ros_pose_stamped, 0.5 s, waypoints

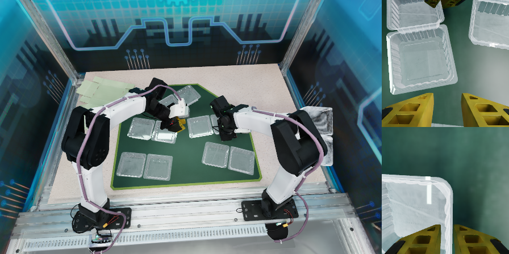R 330 -186 30, 33 -10 -94, -94 -9 -32, 10. L 334 2 97, -8 -69 -71, -99 11 1, 25. Camera -136 -6 824, 53 -3 -85, -6 -100 0
right_pose: {position: {x: 0.3303, y: -0.1862, z: 0.0304}, orientation: {x: -0.721, y: 0.670, z: -0.158, w: 0.077}}
right_gripper: {position: 0.0103}
left_pose: {position: {x: 0.3344, y: 0.0018, z: 0.0972}, orientation: {x: 0.620, y: -0.688, z: 0.249, w: 0.284}}
left_gripper: {position: 0.0254}

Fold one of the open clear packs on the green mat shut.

right_pose: {position: {x: 0.3345, y: -0.1889, z: 0.0372}, orientation: {x: -0.735, y: 0.655, z: -0.155, w: 0.077}}
right_gripper: {position: 0.0000}
left_pose: {position: {x: 0.3341, y: 0.0016, z: 0.0974}, orientation: {x: 0.619, y: -0.688, z: 0.249, w: 0.285}}
left_gripper: {position: 0.0253}
